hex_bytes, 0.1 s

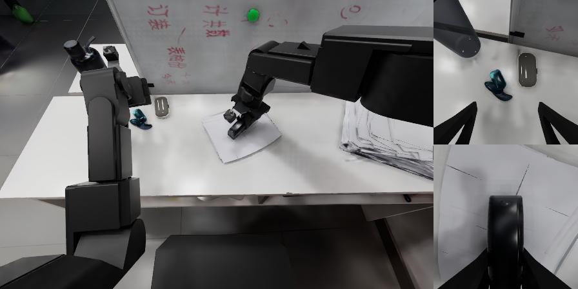R 89 513 374, -12 99 -11, -70 0 72, 29. L -241 410 385, -12 82 55, 97 -1 23, 74. Base. Camera 557, 0 87 50, 100 0 0

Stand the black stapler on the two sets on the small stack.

80B7FF82880B7FE7FCFFF80080080080080080042D800800800
